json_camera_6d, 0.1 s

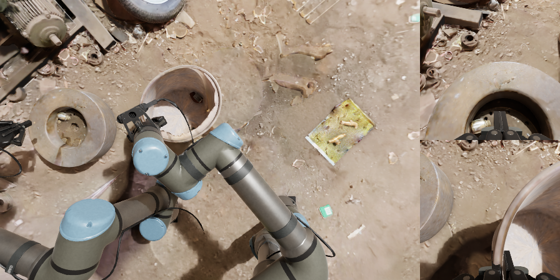R -217 -59 750, -29 -34 90, 87 -48 10, 7. L -689 -61 828, 39 -52 76, 81 59 -1, 0. Camera 1110, -4 8 -100
{"right": {"position": [-0.217, -0.059, 0.750], "rotation": [-0.401, -0.806, -0.435, 0.870, -0.484, 0.095], "gripper": 0.007}, "left": {"position": [-0.689, -0.061, 0.828], "rotation": [0.443, -0.617, -0.651, 0.809, 0.587, -0.006], "gripper": 0.000}}

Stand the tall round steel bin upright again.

{"right": {"position": [-0.223, -0.059, 0.753], "rotation": [-0.409, -0.801, -0.437, 0.876, -0.479, 0.058], "gripper": 0.000}, "left": {"position": [-0.690, -0.061, 0.828], "rotation": [0.443, -0.617, -0.650, 0.810, 0.587, -0.006], "gripper": 0.000}}
